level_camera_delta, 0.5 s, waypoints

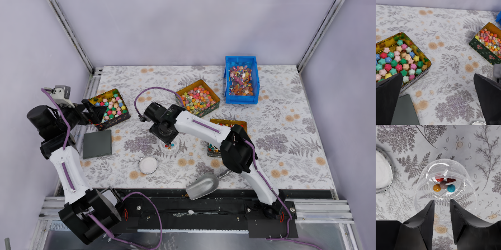R -103 890 432, -28 94 18, 57 1 82, 21. L -367 691 480, 30 21 93, 93 -26 -25, 98. Camera 960, -1 87 50, 100 2 0

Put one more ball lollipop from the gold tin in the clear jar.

R500520503500500499499 L500499500499500501500
